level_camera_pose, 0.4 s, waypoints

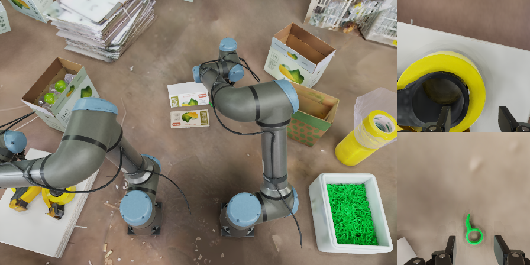R 120 1236 924, -1 100 0, 96 1 -29, 46. L -747 1107 417, 0 100 0, 2 0 100, 54. Camera 1269, -1 89 46, 100 1 0
R530809481499600500596501471046 L313777354500600500502500600054

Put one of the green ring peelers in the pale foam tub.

R530814481499600500596500471046
